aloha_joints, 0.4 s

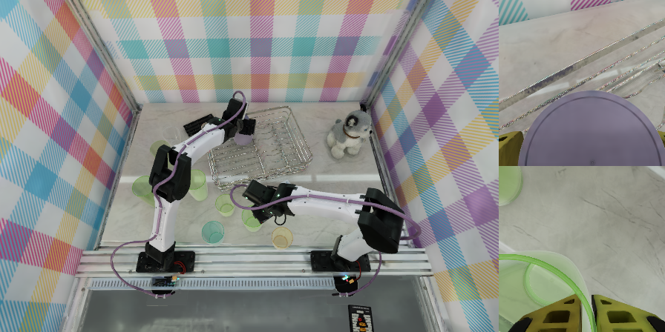R joints 63 86 55 -41 7 27, 165 -32 80, 25 21 -95, 57 -82 -3, 6. L joints -30 124 102 -22 -11 -10, 530 42 136, 71 -18 -69, -25 -97 -1, 75. Camera -161 -1 960, 50 1 -86, 0 -100 -1
[-0.524, 2.170, 1.781, -0.377, -0.199, -0.176, 0.81, 1.106, 1.510, 0.959, -0.709, 0.127, 0.478, 0.06]

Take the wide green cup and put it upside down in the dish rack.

[-0.532, 1.774, 1.517, -0.364, -0.013, -0.388, 0.99, 0.971, 1.239, 1.015, -0.701, -0.152, 0.716, 0.00]
